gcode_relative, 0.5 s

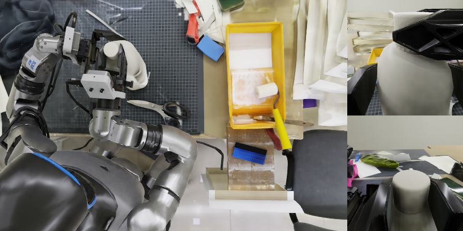R 278 114 219, 90 44 1, 44 -90 0, 31. L 274 110 177, 36 -93 2, -93 -36 1, 73. Camera 230 -93 698, -2 5 -100, 50 -86 -5

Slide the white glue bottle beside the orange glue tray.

T1 G91 G1 X-0.2 Y0.2 Z0.2 A0.0 B0.0 C0.0 S0.0
T2 G91 G1 X0.5 Y0.0 Z-1.1 A-0.2 B-0.3 C-0.3 S81.8
